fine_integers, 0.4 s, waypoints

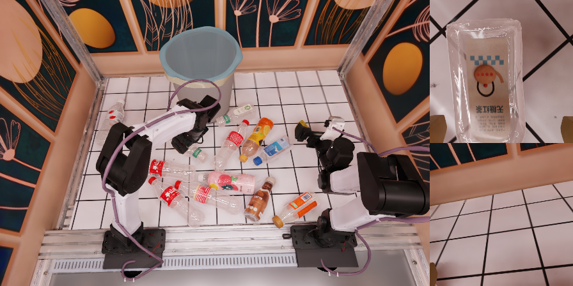R 362 -325 126, 99 3 -15, 0 -98 -18, 97. L 346 135 75, 25 27 -93, 75 -66 2, 77. Camera -107 26 855, 49 1 -87, -2 -100 -2
36245,-32495,12627,-22817,1751,-19513,9707,34605,13464,7523,-26909,-12238,-5231,7742

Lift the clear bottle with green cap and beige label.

36247,-32495,12634,-22815,1750,-19516,9707,35971,15598,2450,-26846,-12183,-5283,7736
